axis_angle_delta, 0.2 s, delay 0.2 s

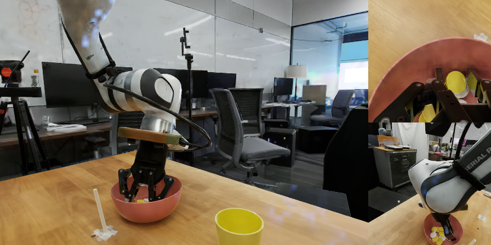R 499 89 21, -45 -25 -86, -64 76 12, 39. Camera 270 -352 296, 63 76 -14, 77 -64 -2

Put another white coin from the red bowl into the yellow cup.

position: -0.3 0.1 0.1; rotation: 0.83 0.55 0.10 0.2; gripper: 3.9
